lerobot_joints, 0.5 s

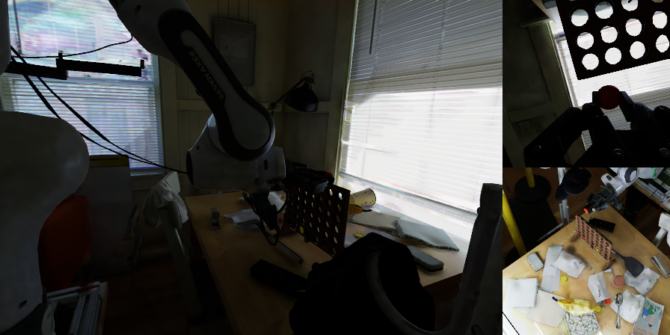R joints 87 15 -72 -144 -159 132 -164, 617 91 274, 99 -5 -14, 8 97 24, 32. Camera 182 -374 431, 43 88 -22, 90 -43 2
{"j1.pos": 86.9, "j2.pos": 14.8, "j3.pos": -72.1, "j4.pos": -143.8, "j5.pos": -158.5, "j6.pos": 132.3, "j7.pos": -163.8, "grip.pos": 36}

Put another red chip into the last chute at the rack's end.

{"j1.pos": 86.1, "j2.pos": 30.2, "j3.pos": -72.8, "j4.pos": -140.8, "j5.pos": -162.1, "j6.pos": 127.7, "j7.pos": -158.8, "grip.pos": 0}
